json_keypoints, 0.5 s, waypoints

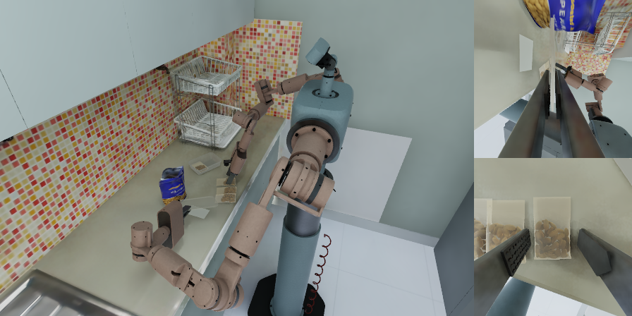R 404 -67 33, 32 13 -94, 37 -93 0, 65. L 431 295 129, 11 -94 -33, 15 -31 94, 5. Camera -70 995 951, 31 -76 -56, -93 -38 0
{"right": {"points": [365.9, -82.3, 145.2, 388.2, -27.2, 32.6, 420.0, -106.2, 32.5]}, "left": {"points": [417.6, 407.9, 168.5, 433.0, 291.5, 141.0, 429.3, 299.1, 117.8]}}

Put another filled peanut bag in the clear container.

{"right": {"points": [366.0, -83.2, 139.1, 387.3, -27.3, 26.6, 420.9, -106.1, 26.5]}, "left": {"points": [417.3, 408.2, 168.8, 432.4, 292.5, 139.0, 429.3, 298.6, 120.2]}}
